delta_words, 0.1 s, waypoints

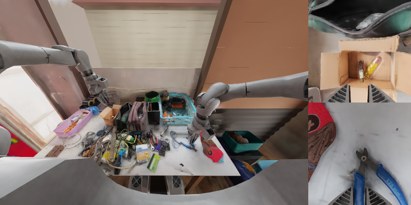R 265 561 359, 0 100 0, -95 0 -30, 15. L -376 381 576, 11 98 14, -17 16 -97, 24. Base. Camera 579, 0 55 84, 100 -1 0

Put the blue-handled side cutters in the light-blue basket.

R down 1 tipaway 0 close 15 L down 1 tipaway 0 open 1 B499500500
